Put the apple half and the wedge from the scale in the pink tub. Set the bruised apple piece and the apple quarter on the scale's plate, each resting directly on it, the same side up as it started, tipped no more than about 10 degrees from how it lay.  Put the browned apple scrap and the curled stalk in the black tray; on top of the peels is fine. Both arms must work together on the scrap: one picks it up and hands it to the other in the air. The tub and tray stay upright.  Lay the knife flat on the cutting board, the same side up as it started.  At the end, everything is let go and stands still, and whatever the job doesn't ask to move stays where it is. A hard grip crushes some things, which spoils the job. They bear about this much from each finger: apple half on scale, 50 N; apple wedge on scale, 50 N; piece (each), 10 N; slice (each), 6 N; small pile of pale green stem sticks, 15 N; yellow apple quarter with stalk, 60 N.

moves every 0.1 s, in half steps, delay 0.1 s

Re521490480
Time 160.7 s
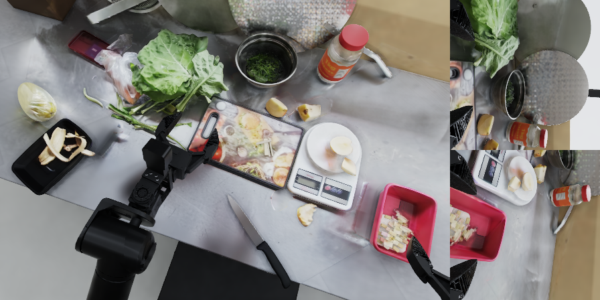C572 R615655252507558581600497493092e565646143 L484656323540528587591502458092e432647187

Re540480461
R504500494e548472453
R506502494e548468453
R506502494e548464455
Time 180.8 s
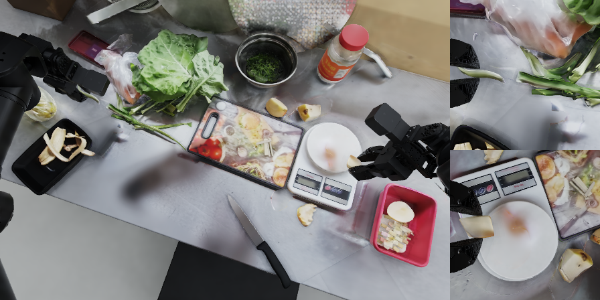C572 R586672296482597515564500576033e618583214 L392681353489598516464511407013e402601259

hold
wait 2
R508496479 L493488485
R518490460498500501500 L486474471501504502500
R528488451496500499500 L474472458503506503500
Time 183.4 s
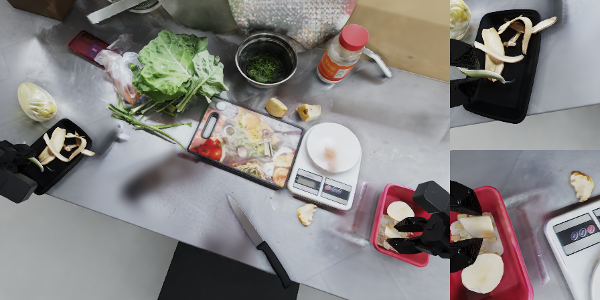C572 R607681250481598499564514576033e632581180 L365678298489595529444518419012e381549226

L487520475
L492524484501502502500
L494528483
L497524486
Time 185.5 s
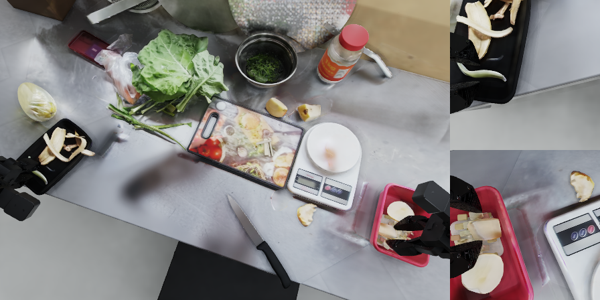C572 R607681250481598499564514576042e632581180 L362687293488595529443517420024e380553227

hold
R503472503 L506474494496498495500
R506442506502500499500 L511446490492494490500
R501438534508502499500 L527438498489490485500
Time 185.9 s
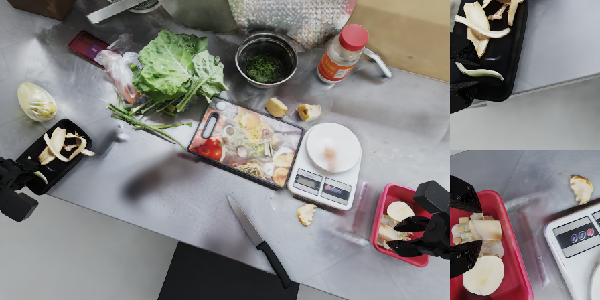C572 R607676249480598498564515576042e632580181 L364683290492597525445516418024e381551227

R490448554511504501500 L546448504484488478500
R482466561509504501500 L556462509485486473500
R483478563509504501500 L553468514487486475500
R478486560509504503500 L556476511487486473540
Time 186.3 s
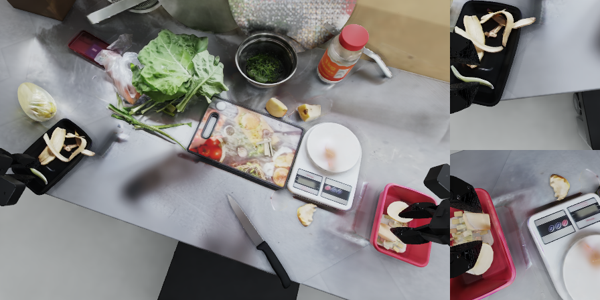C572 R604669260479598504565510575042e632578185 L374674290508599513457515411024e382548227

R477492558509504503500 L560480510486486471540
R476496556509504501500 L558484508488486470540
R476498556509504501500 L558486508487484468537
R475498557509504503540e489522531 L555488507487484468525
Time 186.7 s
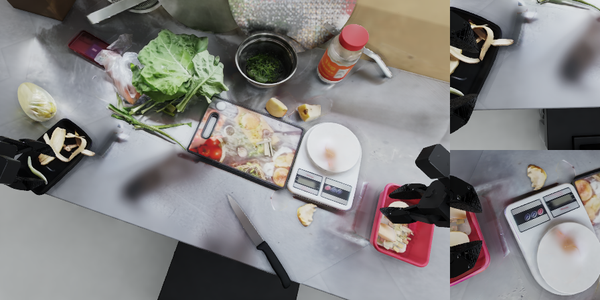C572 R598669272478597511567507574042e630580192 L387670291529596505472513405072e381553228

R477500558509504503540e487524532 L555490507490484470515
R475502557509504503540 L554492505492484469506
R475502557509504503522 L556494503491484467500
R475504557509504503510 L556496503493484466500
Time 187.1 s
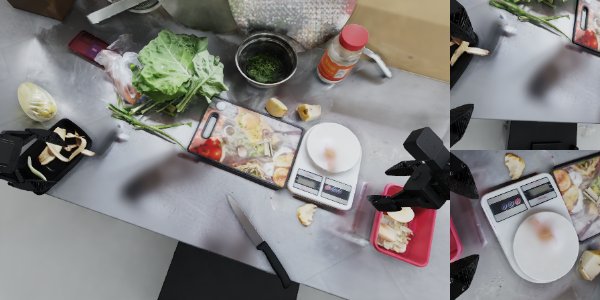C572 R593669283476595518569503573089e627584198 L399668293551586504487512402088e380559230

R475504557509504503500 L558494504496484468500
R474506555509504503500 L559494501496484468500
R474506555509504503500 L562494503496486468500
R474506555509504503500 L564496502496486470500
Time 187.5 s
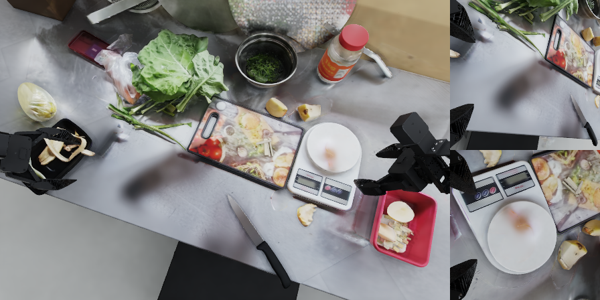C572 R588671295475593526570499571092e623587205 L411666295569572509502510401088e379564230

R475506557509504503500 L565496504499486471500
R474506555509504503500 L559496501500488475500
R474508555509502503500e478528524 L552498499499490479500
R474508555509502503500e477530525 L529500499501496489500
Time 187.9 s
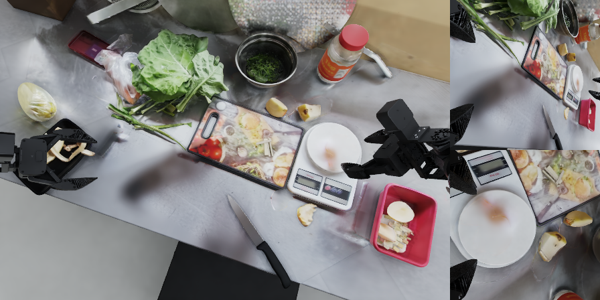C572 R582672306474591533572495570092e619591211 L423665296580558516513509401088e378568231

R473510553509504503500 L511502496
R476510554509504503500
R476510556509504503500
R478510556509504501500
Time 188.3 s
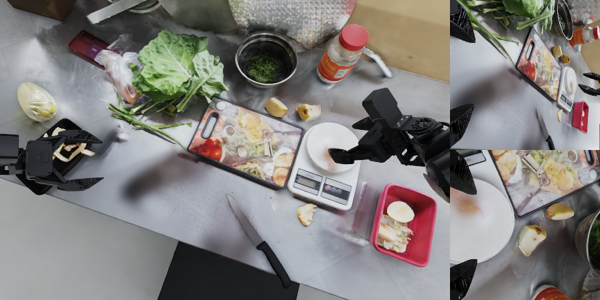C572 R576674318473588539573492568092e613595216 L425665296580557517514509401088e378569231

R476510554509502501500
R476510554509502501500
R479512551507504502500
R487506532
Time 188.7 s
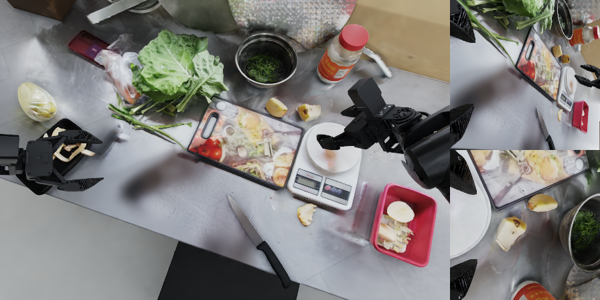C572 R570677329472585545574489566092e607598222 L425665296580557516513509401088e378569231

R492504526504502501500
R492504532
R489508529504502501500
R492504521
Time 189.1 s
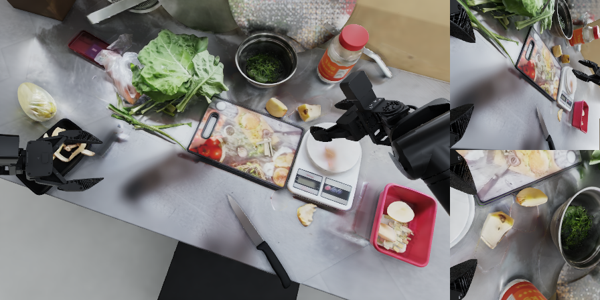C572 R567677334472583548575488565092e603600225 L425665296580557516513509401088e378569231

R497506516
R497502516
R496500514502500499500
R501500515
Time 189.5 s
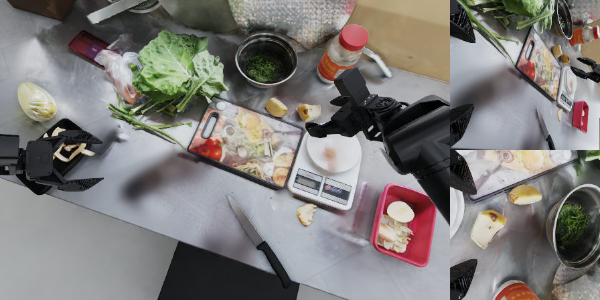C572 R566679337472583548575487565092e600600228 L425665296580557516513509401088e378569231

R500502513
R499502511502500499500
R497500511
R502500506
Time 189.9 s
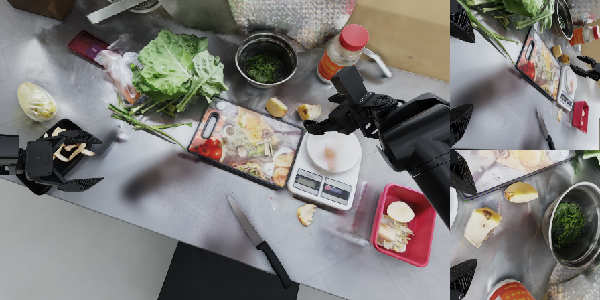C572 R565679339472582549575486565092e598600229 L425665296580557516513509401088e378569231

hold
R504498501
R504500501
R504500501
R504500501
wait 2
R499518509500506500500
R496536514500510500500
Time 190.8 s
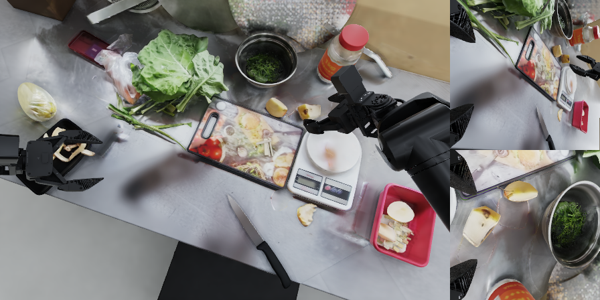C572 R566681341474582550577486563092e596602230 L425665296580557516513509401088e378569231

R491544511501506502500
R494538508
R500530506
R495526504
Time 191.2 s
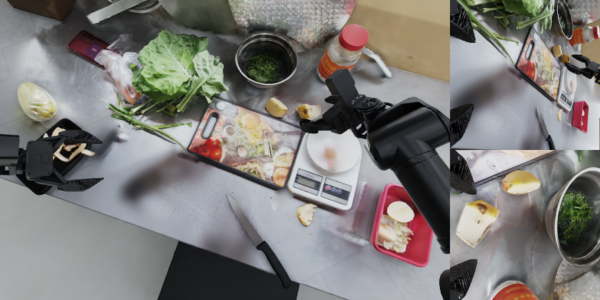C572 R565687343474582551578486561092e591604231 L425665296580557516513509401088e378569231

R496516501498500501495
R497508499497500499495
R498502501500500500494
R496498501502500499494
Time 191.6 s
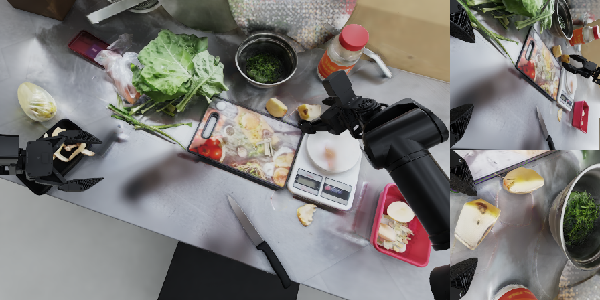C572 R565689343474582551578486562088e590605232 L425665296580557516513509401088e378569231

R498500501500500500494
R497502499500500500494
R500500500500500500494
R497500499500500500494
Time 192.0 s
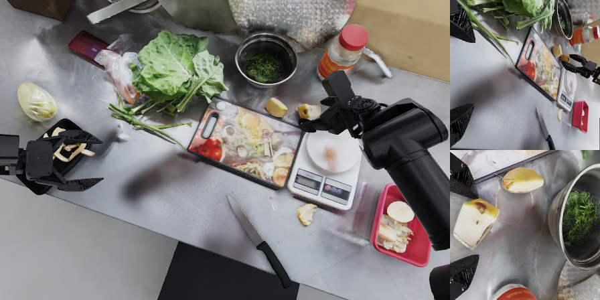C572 R564689343474582551578486562080e590605232 L425665296580557516513509401088e378569231

R500500500500502500494
R500500500500500500494
R500500500500500500494
hold
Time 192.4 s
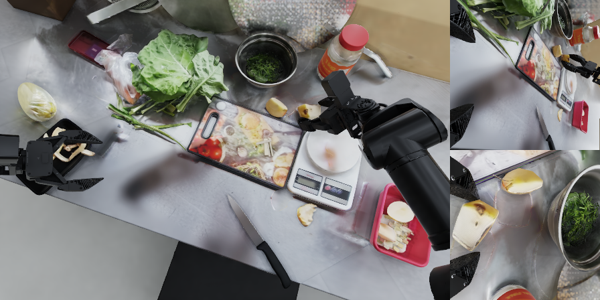C572 R564689343474582551578486561073e590605232 L425665296580557516513509401088e378569231

hold
hold
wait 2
R500500500500500500495
R500500500500500500495
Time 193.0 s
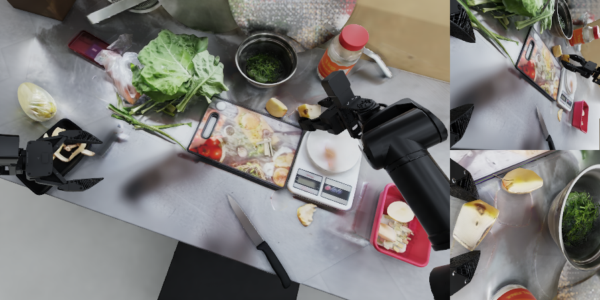C572 R564689343475582551578486561071e590605232 L425665296580557516513509401088e378569231

R500500500500500500495
R500500500500500500507
hold
R500486500
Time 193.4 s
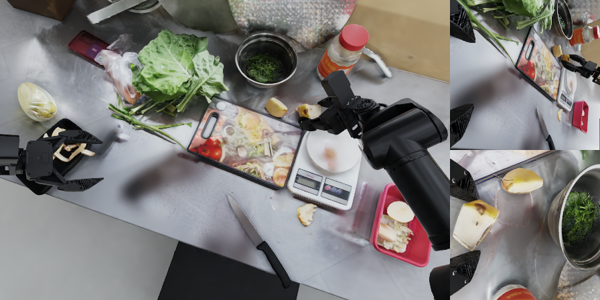C572 R564689343475582551578486561071e590604232 L425665296580557516513509401088e378569231

R500472500
R499452503
R497440505
R498458507
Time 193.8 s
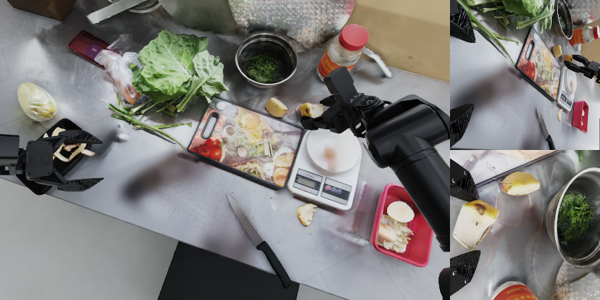C572 R565682342475583550578486561071e592602231 L425665296580557516513509401088e378569231

R498482507
hold
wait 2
R499480485
R503462470
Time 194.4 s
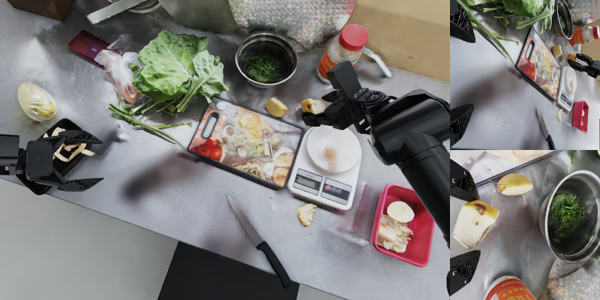C572 R564680341475583550578486561071e596601230 L425665296580557516513509401088e378569231

R506458460
R503466453
R503478444
R503486440
